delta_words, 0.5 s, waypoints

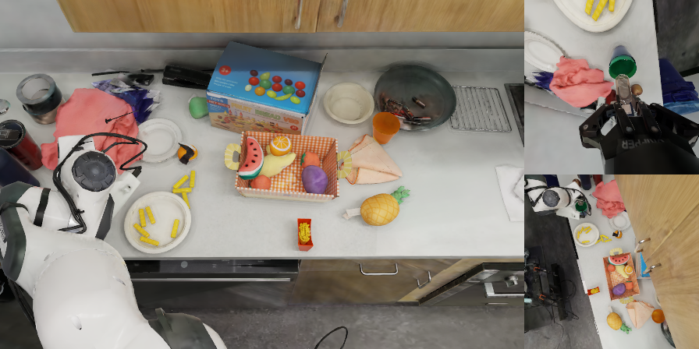R -457 885 424, -52 80 30, -50 0 -87, 31. Camera 1073, 0 89 46, 100 0 0

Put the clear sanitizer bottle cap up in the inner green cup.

R left 3 down 38 tipaway 0 close 31
